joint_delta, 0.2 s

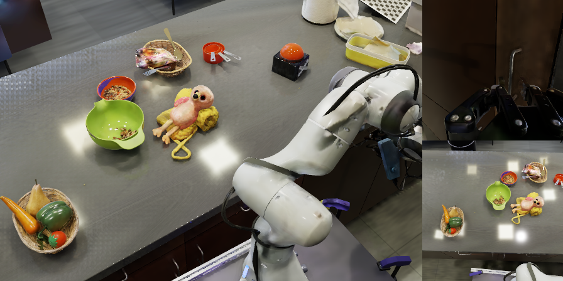R joints -78 49 -9 -98 77 115 -54, 220 -619 -89, 81 2 -59, 59 3 81, 30. Camera -443 454 1118, 58 -35 -73, -52 -85 0

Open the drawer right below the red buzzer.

R498517507515503493498501
